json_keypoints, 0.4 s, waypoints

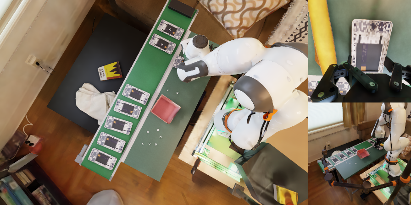R 380 -178 309, -1 1 -100, -13 99 1, 80. Camera 374 217 1407, 5 -8 -100, -85 -52 0
{"arm": {"points": [381.1, -178.6, 428.5, 386.1, -227.2, 308.2, 372.9, -128.5, 308.9]}}

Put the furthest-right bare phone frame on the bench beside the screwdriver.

{"arm": {"points": [373.0, -180.3, 417.5, 376.4, -209.6, 297.4, 368.6, -150.5, 297.6]}}
